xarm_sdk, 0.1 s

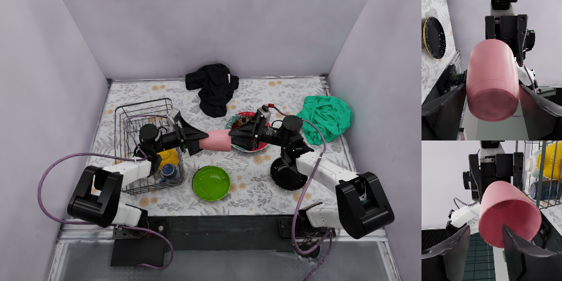R 250 -38 260, 32 95 -4, -2 -4 -100, 42. L 255 56 230, 31 -95 0, 0 0 100, 67. Camera -181 17 960, 51 2 -86, 0 -100 -3
right.set_servo_cartesian([250.2, -37.6, 260.2, -92.4, 0.5, -18.5])
right.set_gripper_position(395)
left.set_servo_cartesian([254.6, 55.8, 230.5, 89.8, -0.2, 18.1])
left.set_gripper_position(630)

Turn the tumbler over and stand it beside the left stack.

right.set_servo_cartesian([254.9, -26.8, 269.2, -91.7, -0.7, -19.2])
right.set_gripper_position(398)
left.set_servo_cartesian([254.6, 55.8, 230.5, 89.7, -0.3, 18.1])
left.set_gripper_position(243)
